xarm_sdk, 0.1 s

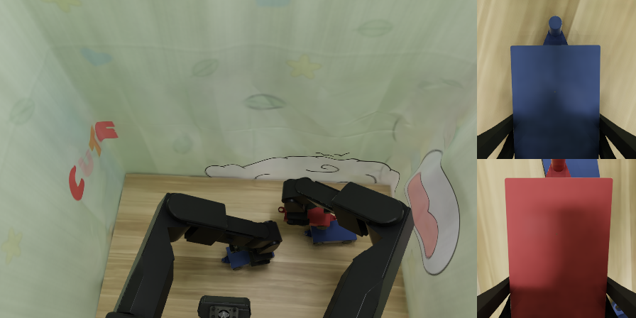R 461 -222 100, -3 -33 -94, -99 10 -1, 72. L 339 -45 35, -11 36 -93, 95 31 1, 72. Camera 10 -37 1319, 47 3 -88, 5 -100 -1
right.set_servo_cartesian([460.9, -222.1, 100.4, -179.6, -19.6, -96.0])
right.set_gripper_position(613)
left.set_servo_cartesian([338.9, -44.6, 34.8, 179.3, -22.2, 108.3])
left.set_gripper_position(615)

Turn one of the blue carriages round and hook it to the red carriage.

right.set_servo_cartesian([460.9, -222.2, 100.4, -179.7, -19.5, -95.9])
right.set_gripper_position(429)
left.set_servo_cartesian([338.6, -40.2, 33.2, 179.3, -22.2, 108.7])
left.set_gripper_position(427)
